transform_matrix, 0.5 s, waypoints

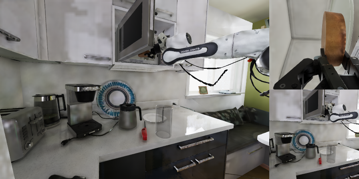R 806 284 615, 94 34 -2, -1 -4 -100, 31. Camera 49 668 368, 93 -35 -9, -35 -94 1
matrix: 0.338 -0.010 0.941 0.806 -0.940 -0.039 0.338 0.284 0.033 -0.999 -0.022 0.615; gripper: 0.031

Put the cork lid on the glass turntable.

matrix: 0.362 -0.018 0.932 0.813 -0.932 -0.012 0.362 0.304 0.004 -1.000 -0.021 0.608; gripper: 0.015
